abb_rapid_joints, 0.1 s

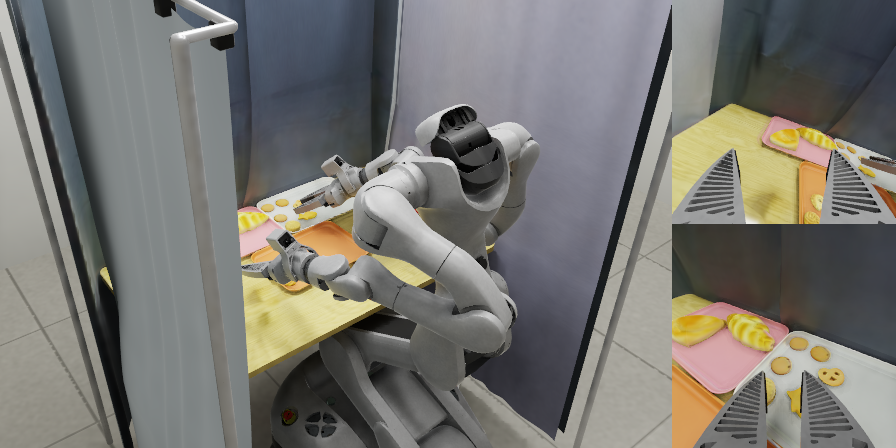R joints -67 -14 -11 -123 3 -65 22, 607 -60 67, 71 43 -57, 52 -86 0, 47. L joints 140 -18 -10 -168 -17 31 -11, 360 264 184, 94 1 -34, 12 -94 31, 119. Camera -851 1013 1235, 64 -53 -56, -64 -77 0
T_ROB_R: MoveAbsJ [-67.4,-14.3,-11.3,-122.9,2.8,-64.9,21.7], vmax, fine, tool0;
T_ROB_R: g_MoveTo 46.6;
T_ROB_L: MoveAbsJ [140.3,-17.6,-9.9,-168.4,-17.2,31.2,-11.4], vmax, fine, tool0;
T_ROB_L: g_MoveTo 119.2;

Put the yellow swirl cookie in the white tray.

T_ROB_R: MoveAbsJ [-70.1,-15.0,-12.9,-127.1,2.8,-66.1,21.9], vmax, fine, tool0;
T_ROB_R: g_MoveTo 43.9;
T_ROB_L: g_MoveTo 119.0;
